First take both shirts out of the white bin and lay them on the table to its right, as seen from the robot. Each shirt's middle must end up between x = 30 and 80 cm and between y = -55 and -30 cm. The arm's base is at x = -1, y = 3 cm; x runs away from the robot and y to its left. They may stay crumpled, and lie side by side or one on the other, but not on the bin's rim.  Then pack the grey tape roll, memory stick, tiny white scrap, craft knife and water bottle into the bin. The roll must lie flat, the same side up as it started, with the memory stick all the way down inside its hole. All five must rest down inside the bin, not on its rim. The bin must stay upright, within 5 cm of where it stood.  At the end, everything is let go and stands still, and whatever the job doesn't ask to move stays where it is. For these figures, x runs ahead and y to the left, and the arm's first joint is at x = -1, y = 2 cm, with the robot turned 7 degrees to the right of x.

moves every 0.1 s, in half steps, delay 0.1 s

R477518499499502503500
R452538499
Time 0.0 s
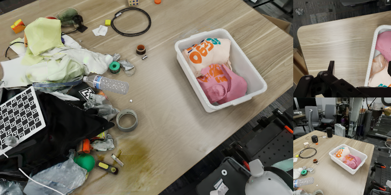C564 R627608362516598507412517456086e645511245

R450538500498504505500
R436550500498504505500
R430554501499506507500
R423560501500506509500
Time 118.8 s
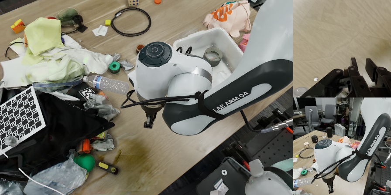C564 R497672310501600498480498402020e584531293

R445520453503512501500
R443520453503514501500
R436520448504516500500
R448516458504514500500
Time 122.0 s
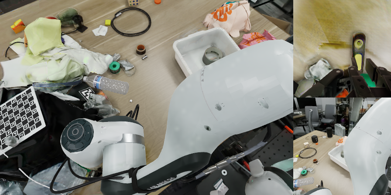C564 R459687276500600499464499407020e559558279

hold
hold
hold
hold
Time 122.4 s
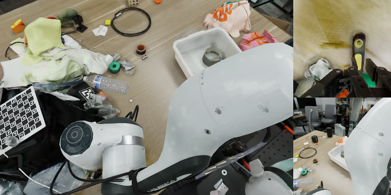C564 R459688276500600500464500407020e559558278

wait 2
R496510497500500500522
R491518496500500500522
R491526496500500500519
R493530495500500500509
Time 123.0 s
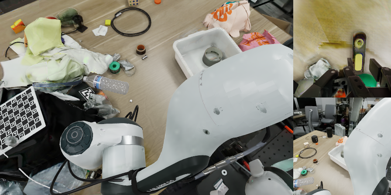C564 R458690276500600500464500407042e558559278

R495526496
R496522497
R496516500
R496510500
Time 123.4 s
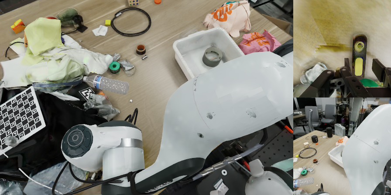C564 R459693275501600500464500407042e557562278

R496506500
R495504498
R495504498
R495504498
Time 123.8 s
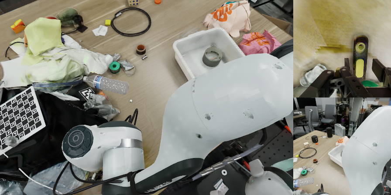C564 R459694275502600500464501407042e557562278

R495504498
R495504498
R496504500
R497506499
R500506500
R500506500
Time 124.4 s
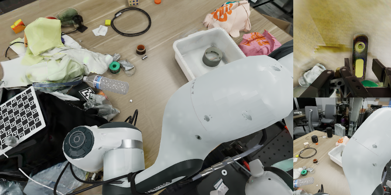C564 R458695275500600500464500407042e557563278

R502510499
R502514499
R502512499
R502514499
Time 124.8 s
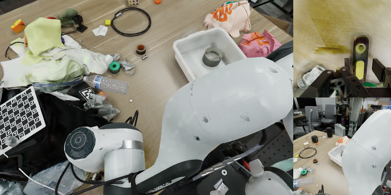C564 R458696275500600500464500407042e557564278

R503514501
R501510502
R500506500
hold
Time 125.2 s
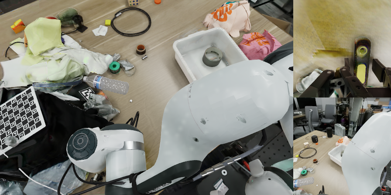C564 R459698275500600500464500407042e556564278

hold
hold
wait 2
R500500500500500500460
R500500500500500500460
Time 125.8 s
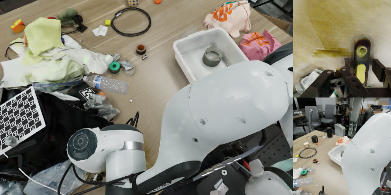C564 R459698275500600500464500407039e556565278

R500500500500500500461
R500500500500500500472
R500500500500500500474
R500500500500500500474
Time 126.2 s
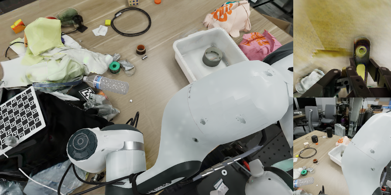C564 R459698275500600500464500407026e557563278

R500500500500500500474
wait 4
R521498493
R542494484
R568464475
R594436468
R613404491
R622380520
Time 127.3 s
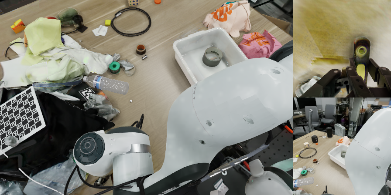C564 R464695272499600500464500407026e559557278

R603398526
R603420540
R603442544
R607456547496500497490
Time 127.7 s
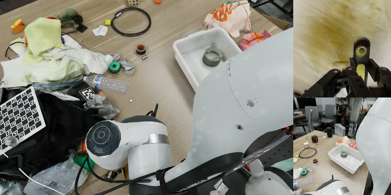C564 R475683278500600502462502408026e567544279

R588466537
R589464538496502500490
R589462538496506500490
R596460544496508500490
